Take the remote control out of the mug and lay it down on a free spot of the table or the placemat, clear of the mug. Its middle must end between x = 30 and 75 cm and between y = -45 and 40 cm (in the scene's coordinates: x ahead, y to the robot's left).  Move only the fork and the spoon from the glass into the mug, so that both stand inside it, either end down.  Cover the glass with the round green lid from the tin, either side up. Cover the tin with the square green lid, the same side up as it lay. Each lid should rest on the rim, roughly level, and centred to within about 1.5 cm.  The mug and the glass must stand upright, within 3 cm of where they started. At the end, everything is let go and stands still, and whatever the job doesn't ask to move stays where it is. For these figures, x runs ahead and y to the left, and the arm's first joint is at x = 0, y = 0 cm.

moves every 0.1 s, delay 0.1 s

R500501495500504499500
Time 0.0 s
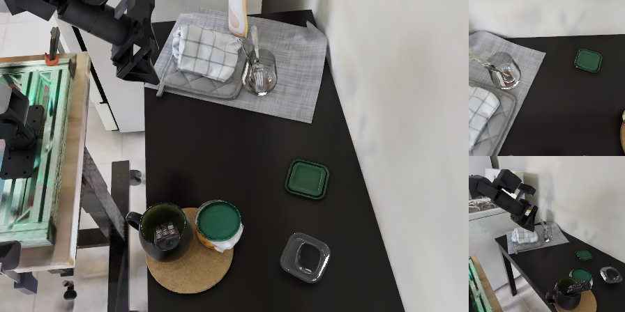C560 R463659392574567506508501400073

R500502490499507499500
R499506478498515498500
R497511468497522498500
R494518460497527499500
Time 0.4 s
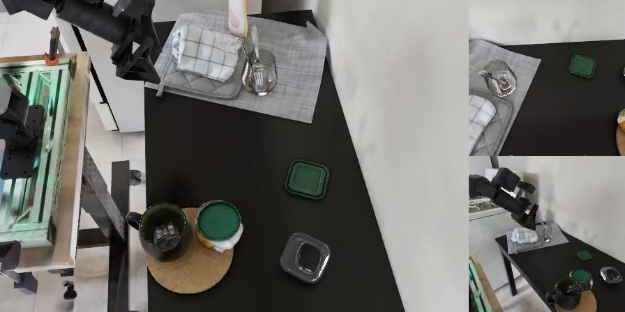C560 R464657389578563502502500400073

R492523457497529501500
R492524456497530501500
R492523456497531500500
R491523456497531499500
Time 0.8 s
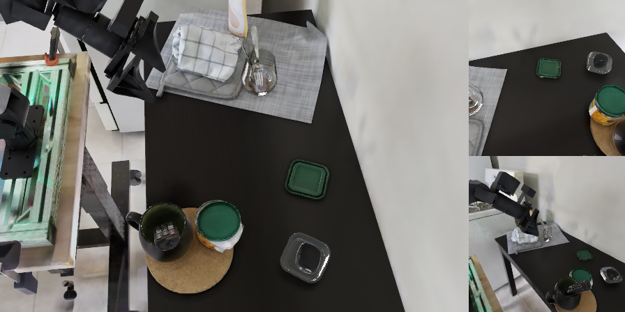C560 R464659378578559480476498403073

R491522455497531499500
R490522455497531499500
R490523456497531500500
R489526457497531501500
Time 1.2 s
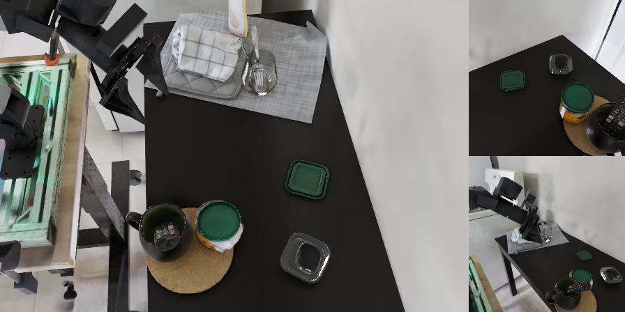C560 R464660366573553456450498413073

R490529457497531501500
R490530457497531501500
R489529459498530501500
R489526470498523502500
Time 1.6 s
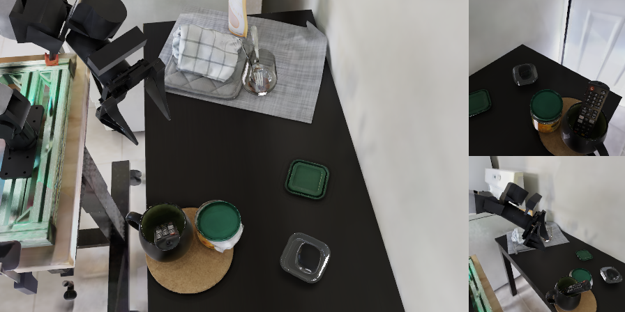C560 R464662354560548436427499431073

R489524474498520502500
R491522476498518502500
R491523476499517503500
R492522480499515503500
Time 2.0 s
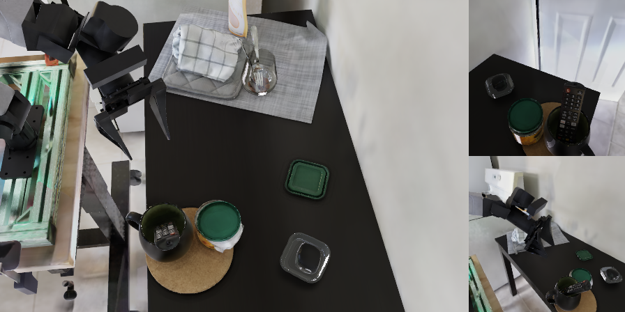C560 R462665347548546425416499446073

R493517483499513502500
R494515485499511501500
R495513485499511501500
R496513486499510501500
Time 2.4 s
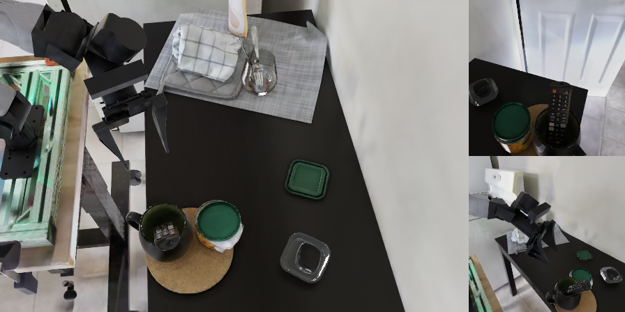C560 R461667343540545420411499455073

R497512489499508502500
R497510490499507501500
R497508490499507501500
R498508491499506501500
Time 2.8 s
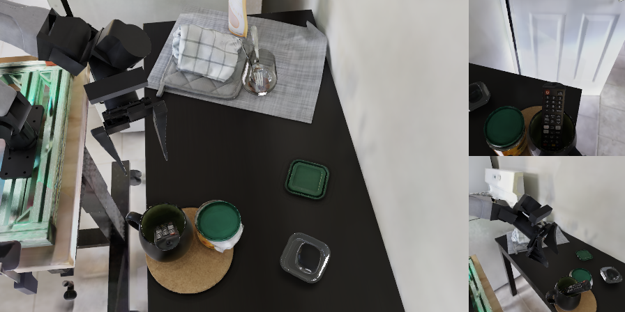C560 R461669341536544418408500460073

R498508493500505502500
R499507494500504502500
R499506495500503502500
R498507495500503502500
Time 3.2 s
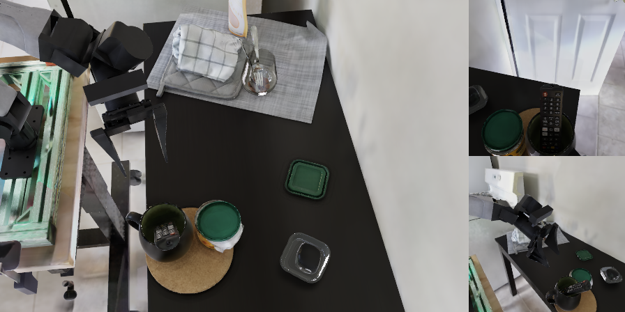C560 R461669340534544417407500462073

R497508495500503503500
R498507496500503502500
R498504498
hold
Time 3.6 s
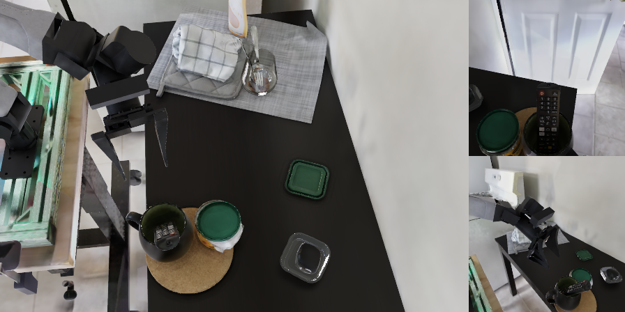C560 R460670339532544416407499464073

hold
hold
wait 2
R504505489498500500500
R509511478496500499500
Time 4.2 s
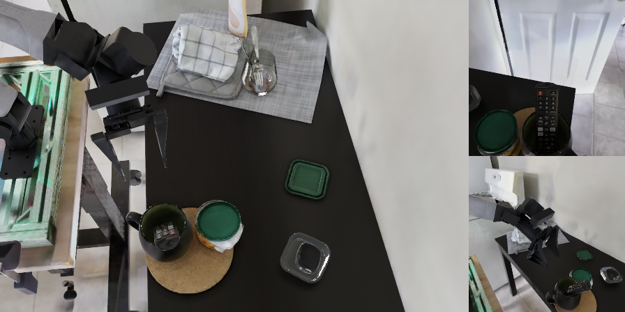C560 R460670338531544416406500465073

R510519469495499501500
R506532469495498507500
R501536479497496510500
R503537480498495510500
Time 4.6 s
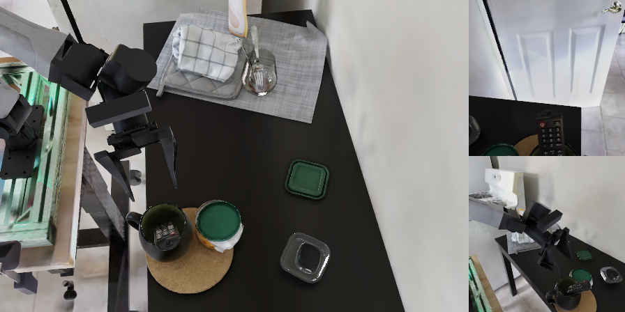C560 R466670326530535411405507470073

R505534480498495508500
R504531483498495508500
R501532487499495509500
R502529489500495508500
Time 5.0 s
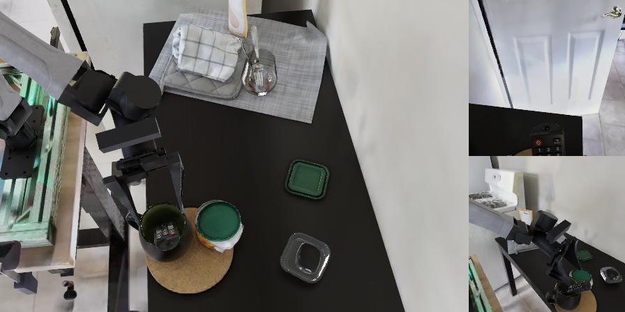C560 R468675318529531410405505471073

R501525493500495508500
R501523494501495507500
R502519496501495506500
R502517495501495505500
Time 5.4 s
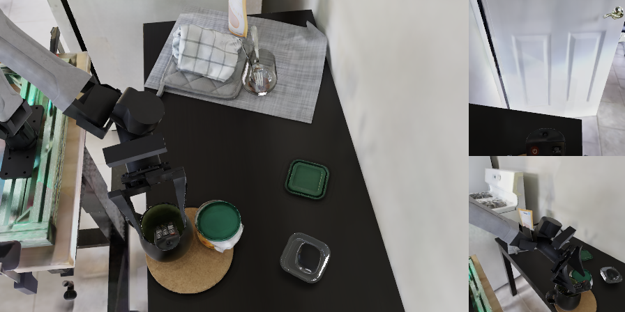C560 R469679314529531409405502470073

R503515497501495504500
R504512498501495503500
R505511497501495503500
R505511496501496503500
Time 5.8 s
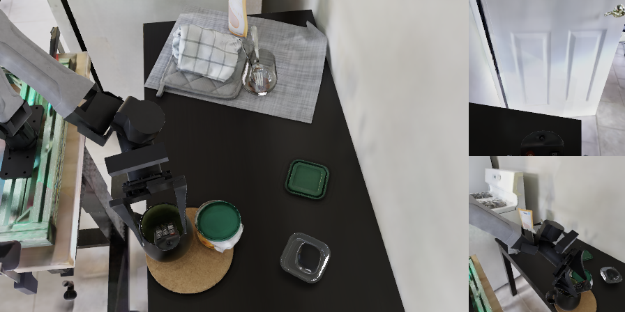C560 R469682311529532410405501470073

R506509495500496503500
R507505498500496502500
R507502500500496501500
R506501501500496501500
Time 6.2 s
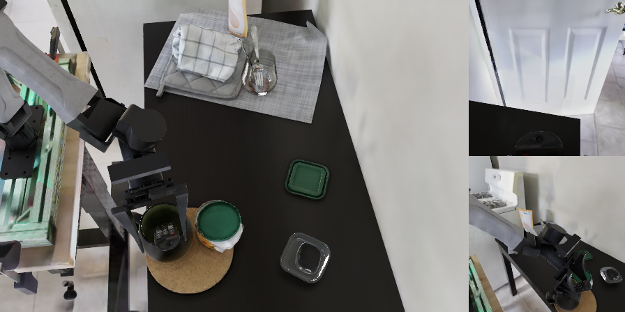C560 R469684309528533410405499470073

R506502501500496501500
R505503502500496501500
R505503502500496501500
R504503502500496501500
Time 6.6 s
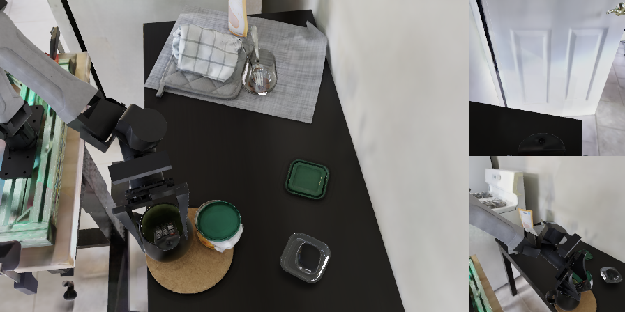C560 R470684309529532410405499469073

R502503501
R501503501
R499503501
R499503501
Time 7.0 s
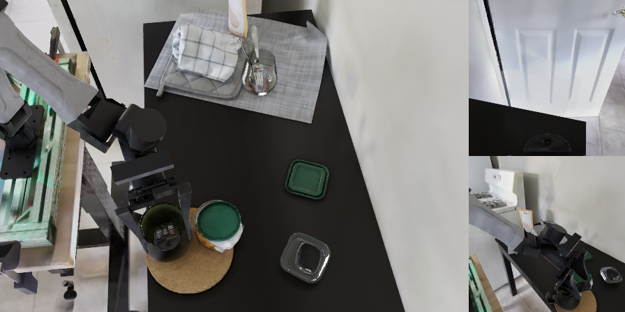C560 R471684310532532411406499466073

R498502500
R498502500
R498503500
R498503501
R498503501
R498503501
R498503501500501501460
R498503501500501501460
R498502501500501501460
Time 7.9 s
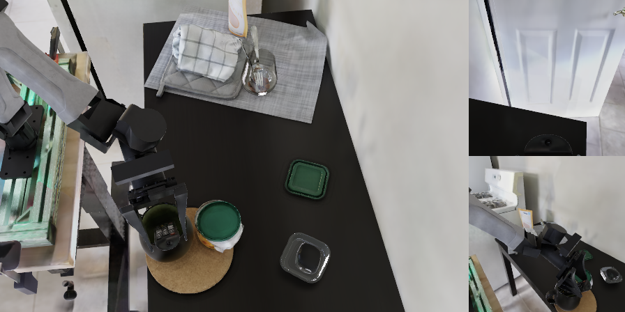C560 R471684310532532411406499466050

R498502501500501501460
R498502501500501501460
R498502501500501501460
R497491501499501498490
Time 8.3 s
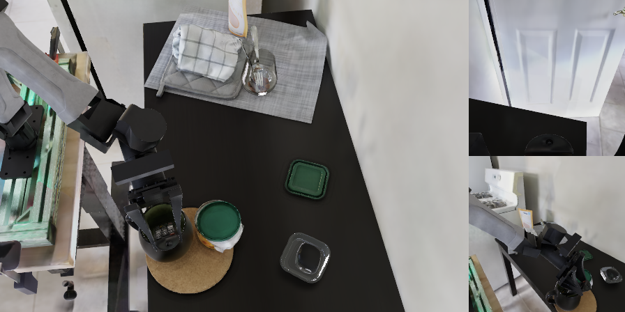C560 R471684310532532411406499466041

R496480501498501496490
R496468500497501493490
R495455500496501491490
R497440493496501491490
R499428486496501491490
R502414483495500491490
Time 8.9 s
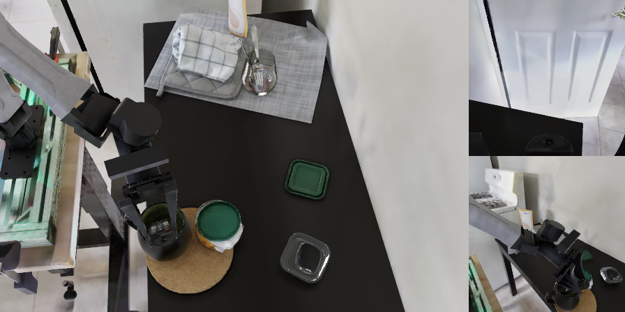C560 R469680310531533411406498466041

R506422487495499489490
R508415492494498488490
R509421506499494493490
R510421517502491497490
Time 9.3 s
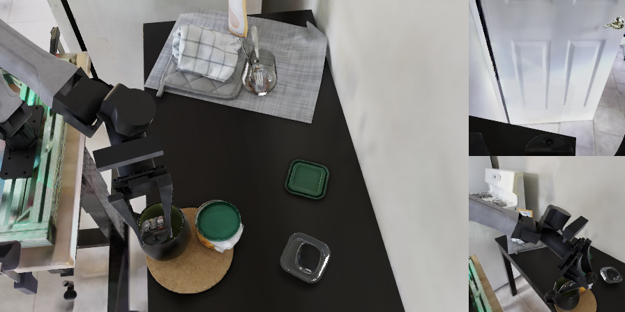C560 R469667306529534411405497468041

R511430515500491493490
R514444522502489493490
R515461534506486498490
R518472543509483502490
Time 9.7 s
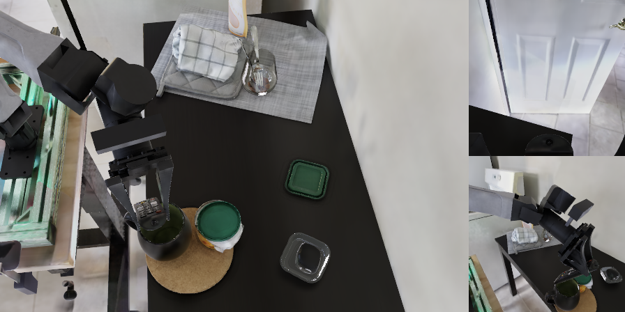C560 R469658311531543415408491462041

R523472544510483500490
R525476543511483500490
R525484542513484502490
R525493544514484504490
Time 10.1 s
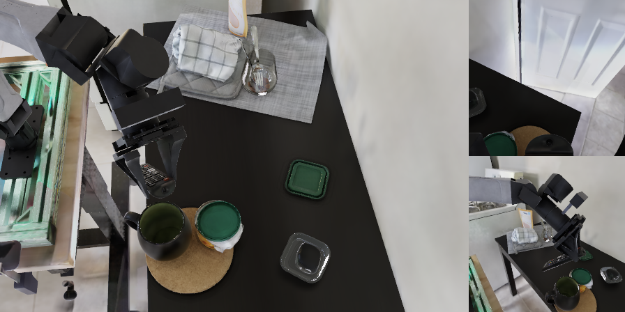C560 R471656324537558427417485447041

R526497545514484504490
R522492533510488499490
R521493533510489498490
R518496536511489500490
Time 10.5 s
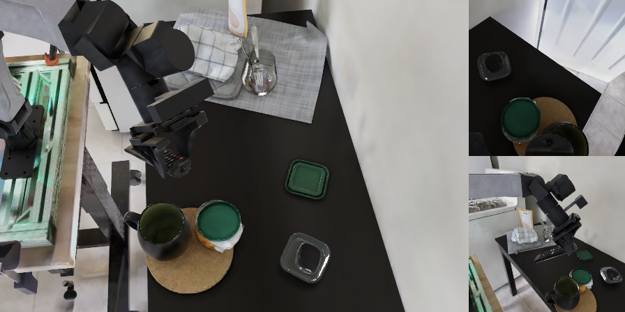C560 R475661336537572441427483434041

R518495533510490500490
R520501536511490500490
R519504537511490500490
R518506539511490501490
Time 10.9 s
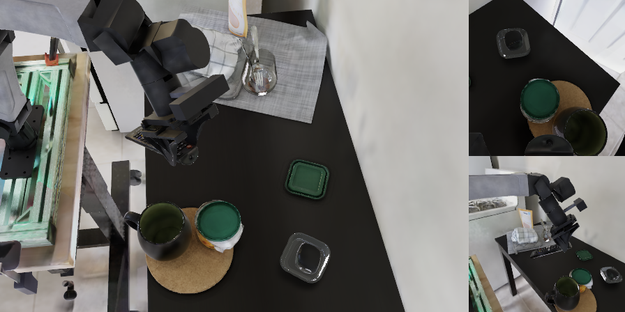C560 R478666345535580452435484426041

R518510540511490501490
R518512539510491500490
R517514538510492500490
R513508529509494499490
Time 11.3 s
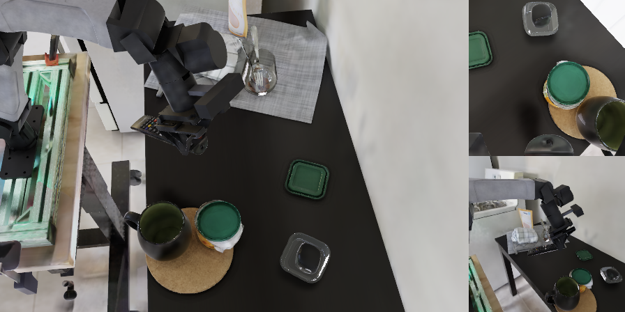C560 R481674356533587462444486418041

R512513529509495500490
R512517531509495501490
R513524536509494503490
R511519531508495502490
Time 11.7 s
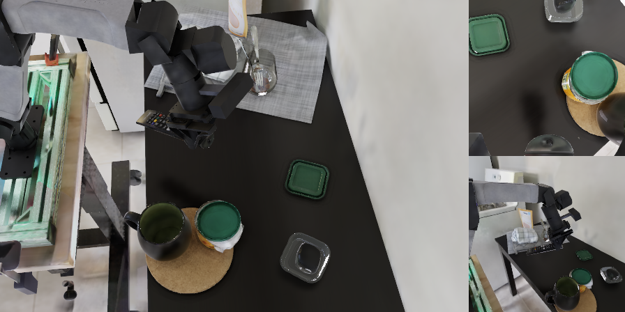C560 R483680363531590470449488415041

R511520530508495501490
R511520531508495501490
R511525535509494503490
R509520530508495502490
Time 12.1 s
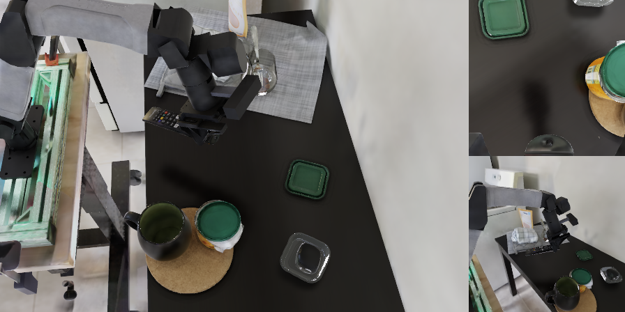C560 R485689371527593475455490411041

R510521530509495502490
R511520531509496501490
R512525534509495502490
R512530535509495502490
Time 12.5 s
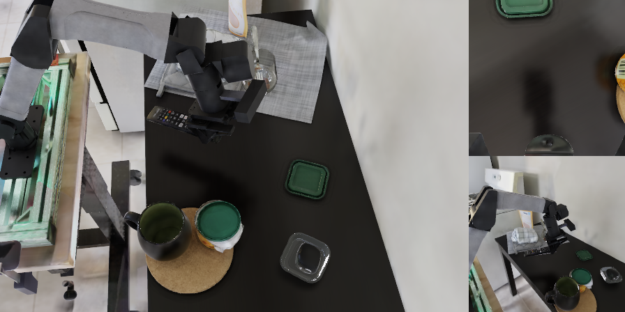C560 R487698378522596482460492409041

R512529531509496501490
R510518522507497500490
R506516515506499499490
R505515511505500498490
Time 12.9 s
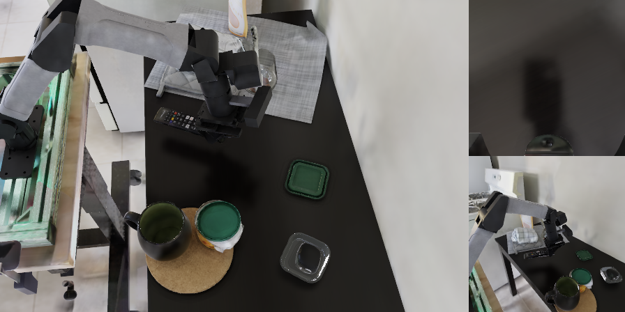C560 R489709384519597487465495407041

R504515510504500499490
R502512510504500500490
R503510509504500499490
R504507509504500498490
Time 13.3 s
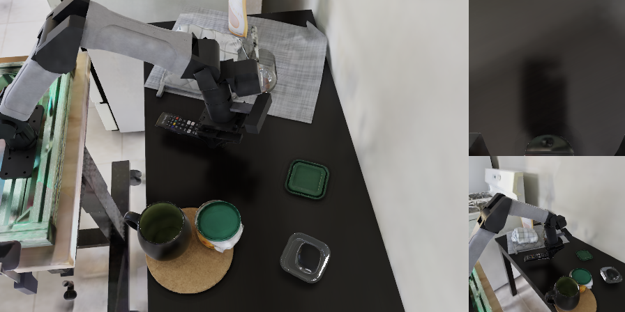C560 R489714385519597488465495406041

R504507509504500498490
R504504509504500499490
R503505509503500499490
R504505509503500499490
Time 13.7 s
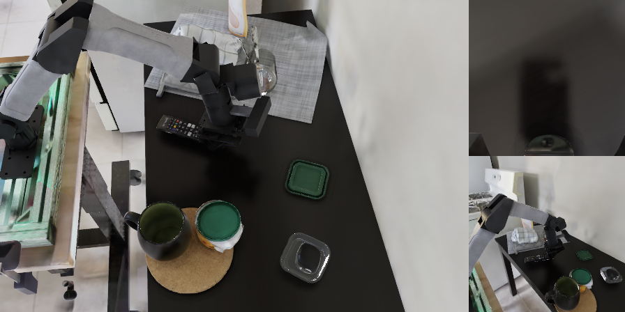C560 R489717385519597488465496406041

R504506508503500498490
R504504508503500498490
R503502508503500499490
R504499508503500499490
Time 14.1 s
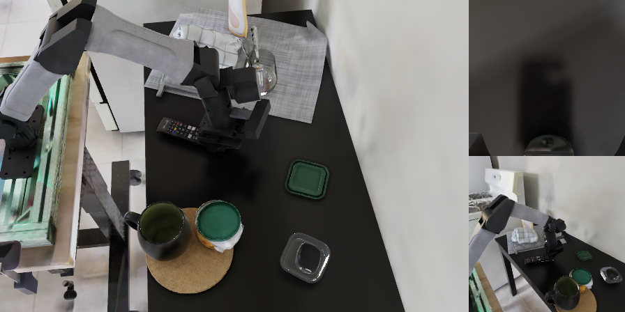C560 R489719385519597488465496406041

R505498508503500498490
R505497508503500498490
R505497508503500498490
R505497508503500498490
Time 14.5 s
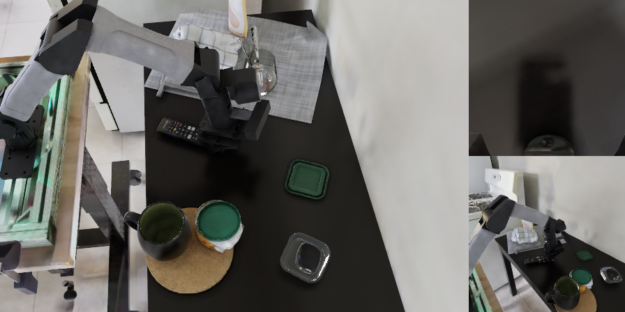C560 R489720385519597489465496406041

R505497507503500498490
R504497504
R504497501
R503497500
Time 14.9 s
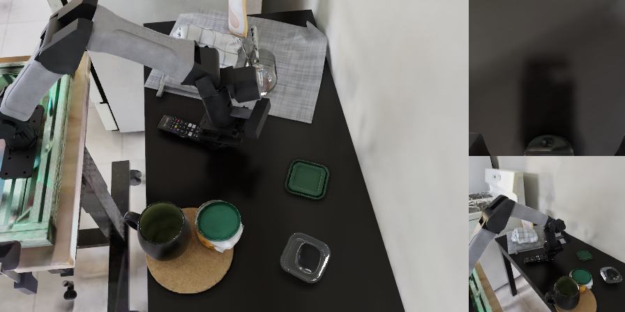C560 R489720387520598491465499406041

R503497499
R503497499
R503497499
R503497499
R503497499
R503498499
R502498499
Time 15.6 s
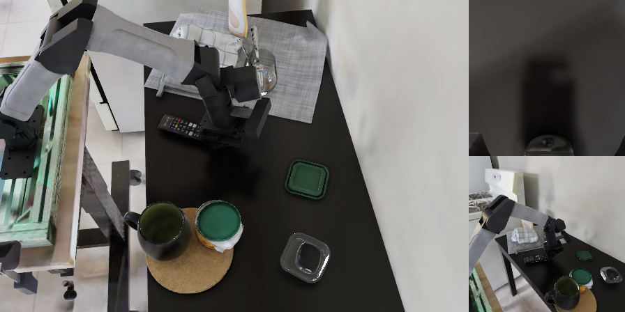C560 R490719387520598492465499406041

hold
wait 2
R500500500499500500514
R500500500499500500512
R500500499500500500511
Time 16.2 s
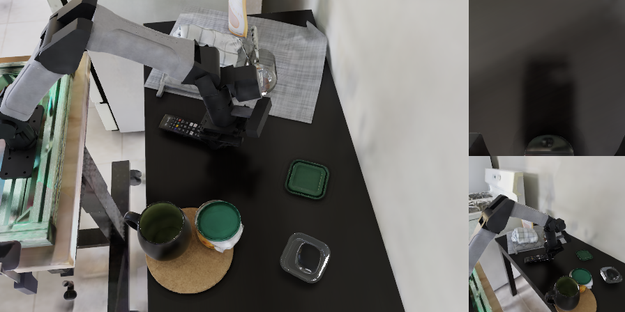C560 R490719387521597492465499406046

hold
hold
hold
hold
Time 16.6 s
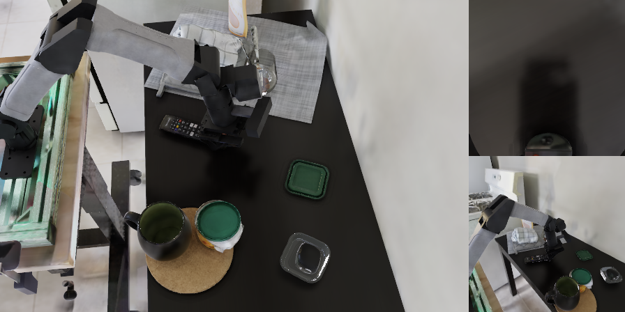C560 R490719387521597492465500406050

hold
R502489500500500497500
R504477500500500494500
R507463501500500491500
R508449503500499487500
R506437513498496482500
R500433523497492479500
R491443529495488480500
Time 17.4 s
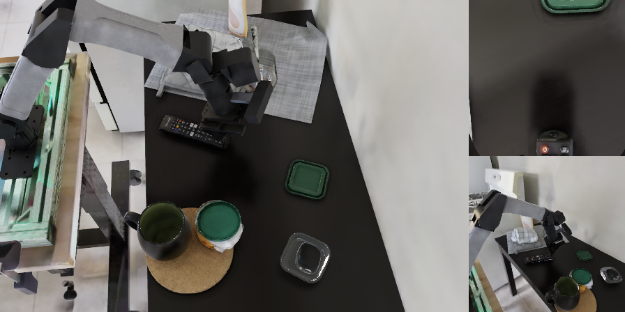C560 R494706389535593492467505406050

R486457528494486482500
R484472519492485484500
R483481513491485486500
R483485510490484486500
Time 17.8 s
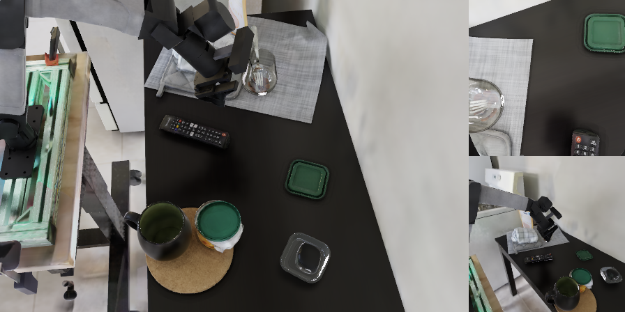C560 R494691401558581497483509402050

R485485511490483486500
R485485511490482486500
R485486511490481485500
R485489511490481485500
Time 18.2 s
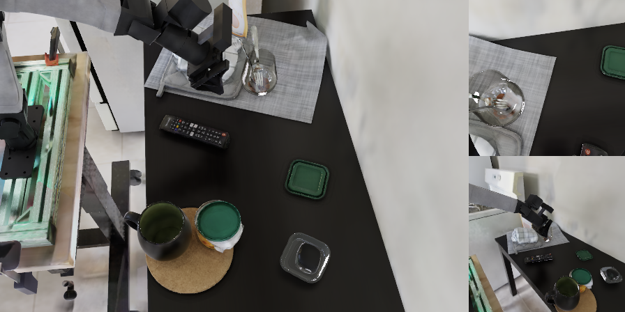C560 R493686406573569503500504400050

R484492512490480486500
R484494514491479487500
R484494515491479487500
R485494515491478486500
